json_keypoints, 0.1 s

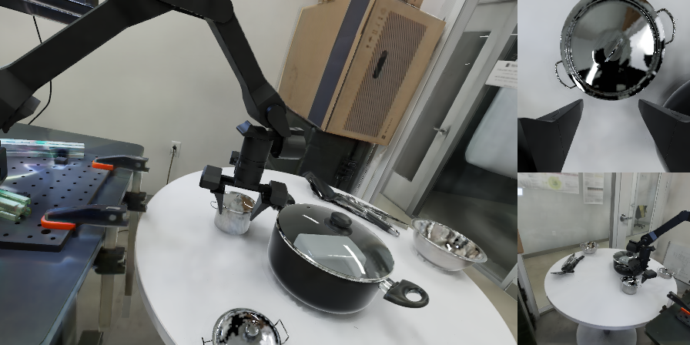R 423 43 71, 3 7 -100, 94 -35 0, 66. Camera 172 -444 391, 46 81 -36, 88 -38 27
{"arm": {"points": [419.6, 34.6, 190.8, 382.5, 57.9, 71.1, 462.8, 27.5, 71.1]}}

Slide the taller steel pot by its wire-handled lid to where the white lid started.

{"arm": {"points": [421.6, 37.8, 186.0, 383.7, 61.2, 66.5, 464.3, 30.6, 66.0]}}
